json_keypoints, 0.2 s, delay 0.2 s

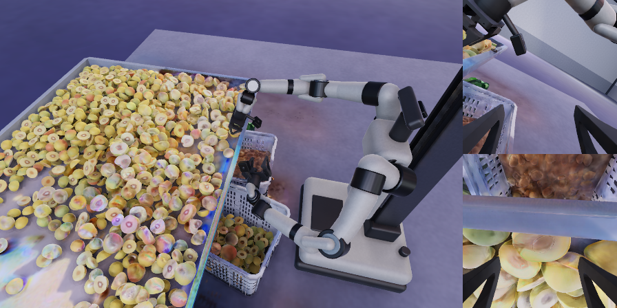R 594 -225 456, 29 -13 -95, 3 99 -13, 76. L 439 -24 477, -5 -98 21, -86 14 48, 69. Camera 381 799 1399, 15 -66 -74, -97 -22 1
{"right": {"points": [559.7, -208.7, 570.2, 592.8, -272.3, 462.8, 595.4, -177.4, 450.1]}, "left": {"points": [445.0, 93.7, 452.6, 401.2, -17.2, 498.8, 477.7, -29.9, 455.8]}}

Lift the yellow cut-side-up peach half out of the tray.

{"right": {"points": [563.6, -208.6, 553.9, 592.9, -272.0, 445.2, 595.6, -176.7, 432.8]}, "left": {"points": [444.9, 93.7, 452.4, 400.5, -17.2, 498.9, 478.2, -30.1, 455.2]}}
